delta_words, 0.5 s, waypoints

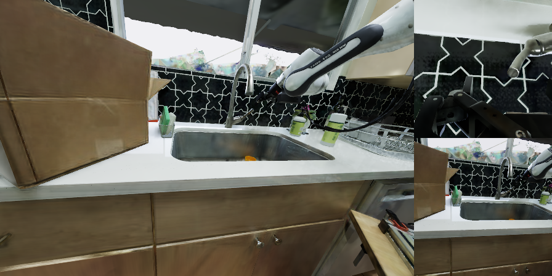R 344 38 830, -22 69 69, -95 0 -31, 88. Camera 212, 3 33 94, 100 -10 0

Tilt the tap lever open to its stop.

R left 3 up 1 away 5 tipaway 0 open 1
